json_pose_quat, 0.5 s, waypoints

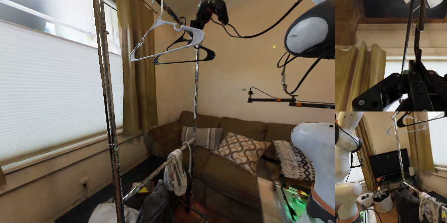R 544 -79 1067, 51 1 -86, -2 100 0, 7. Camera 265 509 801, 59 -79 -18, -80 -59 0
{"arm": {"position": [0.544, -0.079, 1.067], "rotation": [0.265, -0.008, 0.964, 0.003], "gripper": 0.007}}

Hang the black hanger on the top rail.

{"arm": {"position": [0.546, -0.081, 1.058], "rotation": [0.257, -0.010, 0.966, 0.003], "gripper": 0.000}}
